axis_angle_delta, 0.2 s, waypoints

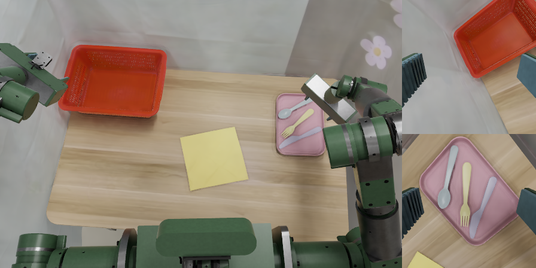R 458 -370 177, 26 -14 -96, -73 -68 -10, 86. L 459 376 421, 59 1 -81, -52 -77 -38, 86. Camera 1 14 1176, 35 -1 -94, -2 -100 0

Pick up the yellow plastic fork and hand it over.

right position: 0.8 1.6 -6.4; rotation: -0.10 0.94 -0.31 4.6
left position: -0.1 0.0 -0.2; rotation: 0.34 0.89 -0.29 0.1
